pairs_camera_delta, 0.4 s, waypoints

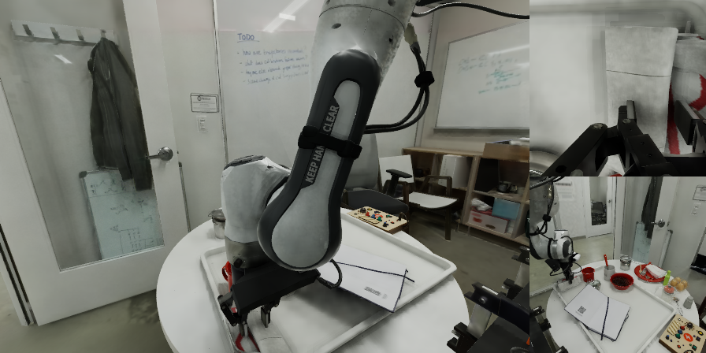R -20 302 431, 4 97 24, -90 14 -42, 36. Camera 442, -3 -97 -25

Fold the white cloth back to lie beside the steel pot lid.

position x=-1 y=+13 z=+3 rotation rx=+0.1 ry=-0.1 rz=+0.5
